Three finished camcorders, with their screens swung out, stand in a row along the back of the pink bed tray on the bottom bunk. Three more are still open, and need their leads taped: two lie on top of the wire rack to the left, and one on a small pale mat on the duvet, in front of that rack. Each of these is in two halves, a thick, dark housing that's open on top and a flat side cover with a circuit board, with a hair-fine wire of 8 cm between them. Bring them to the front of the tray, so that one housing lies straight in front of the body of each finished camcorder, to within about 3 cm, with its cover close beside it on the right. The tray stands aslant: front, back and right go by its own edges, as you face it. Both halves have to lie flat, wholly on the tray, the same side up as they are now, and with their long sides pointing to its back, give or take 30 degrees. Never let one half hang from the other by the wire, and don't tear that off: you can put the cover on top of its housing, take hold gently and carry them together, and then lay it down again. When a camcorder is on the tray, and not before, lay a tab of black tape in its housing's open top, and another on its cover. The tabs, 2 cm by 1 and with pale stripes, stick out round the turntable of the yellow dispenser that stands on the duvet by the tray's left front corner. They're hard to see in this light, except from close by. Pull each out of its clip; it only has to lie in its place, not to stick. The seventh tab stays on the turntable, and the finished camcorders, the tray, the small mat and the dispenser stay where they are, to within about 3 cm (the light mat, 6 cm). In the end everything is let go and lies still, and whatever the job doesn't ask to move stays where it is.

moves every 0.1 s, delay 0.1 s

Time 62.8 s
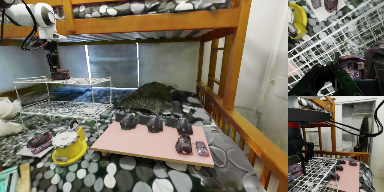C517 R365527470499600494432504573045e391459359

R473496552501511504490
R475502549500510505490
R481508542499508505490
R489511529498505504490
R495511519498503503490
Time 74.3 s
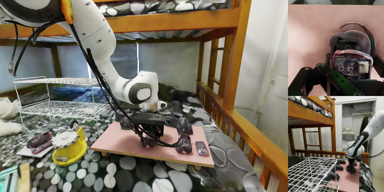C517 R506611408501600498403502523075e435472349

R500487500501501500516
R498473498500501500510
R501465497501502501500
R503462495501503503500
R500470494500502504500
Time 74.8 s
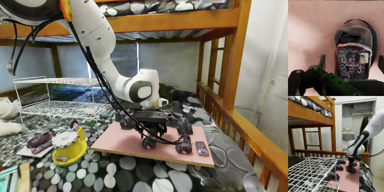C517 R510604408504600500403504524088e434470348

R495480495500502505500
R490490498500501505500
R487495499500500505500
R487496500500500505500
R487496500500500505500
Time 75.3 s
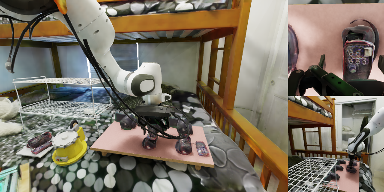C517 R510602407502600499403502526088e433469346

R490495499500500504500
R494495499
R498496499
R499498499
hold
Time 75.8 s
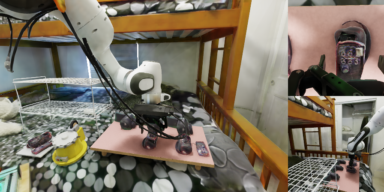C517 R509600407499600499403500526088e433468346

hold
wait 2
R502501500501499501500
R504501500501498501500
R504501500
R504501500
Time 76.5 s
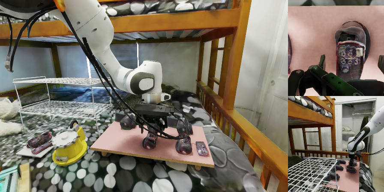C517 R509600407499600500403499524088e433468345

R503501501500500501460
R502501502500500501460
R502501503500500500460
R503501503500500500460
R502502502500500500460
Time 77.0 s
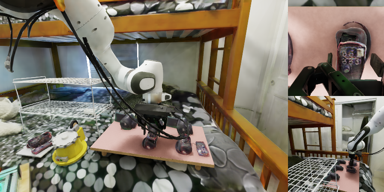C517 R509600407498600500403498524053e433468345

R502503501500500500460
R506497499500500500460
R509492498500500500460
R520493492500500499460
R529496487500499499460
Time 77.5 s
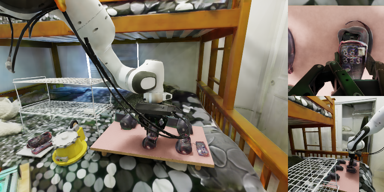C517 R512598406499600500403498524046e435469345

R536500481
R540504478
R534511481
R526517486
R515520493
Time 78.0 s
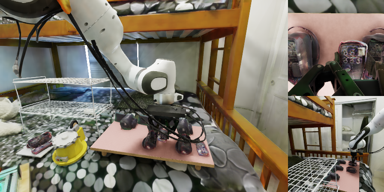C517 R523601399498600501403498523046e439472343

R508521498
R505520500
R505518500499500497490
R506514501500500496490
R507511501500500496490
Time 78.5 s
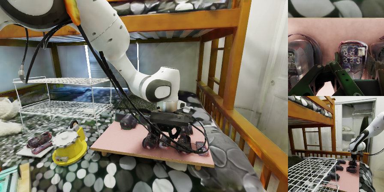C517 R523607398496600500403496524046e442476344

R507507501499500496490
R507505500499500496490
R507504500499499495490
R507503500499499495490
R507502500499499495490
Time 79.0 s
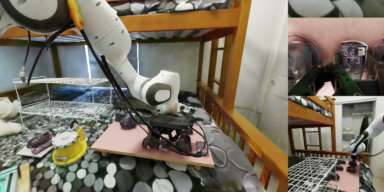C517 R523609399496600500403496524046e443477344

R507501499499500495490
R507501499499500495514
R507501499499500495509
R505501498499500496509
R502501498
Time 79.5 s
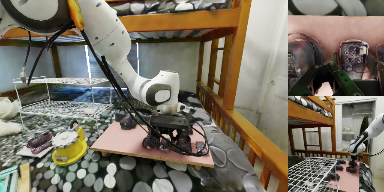C517 R525610399499600500403499523054e443477345

R500500497
R499500497
R498500498
R498499498
R498498499
